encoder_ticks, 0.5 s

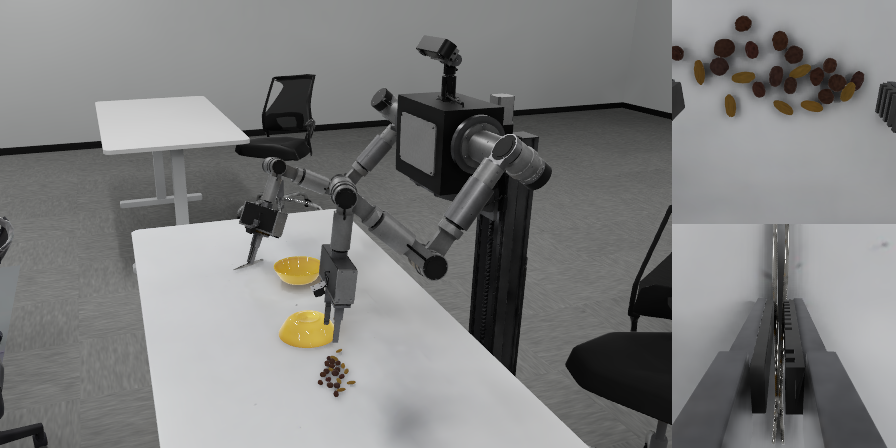R joints 129 -80 -91 -77 22 94 -26, 518 -288 21, 38 20 -90, 47 -88 0, 5. L joints -128 -89 102 -95 -9 125 -8, 489 399 123, 11 1 -99, -11 -99 -2, 80. Camera 940 1680 869, -32 -88 -34, -94 34 0
3519,1136,1007,1175,2295,3112,1754,5,596,1039,3206,972,1951,3470,1956,80

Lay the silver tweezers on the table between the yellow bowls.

3552,1137,1014,1133,2297,3186,1769,0,596,1039,3206,972,1951,3470,1956,80
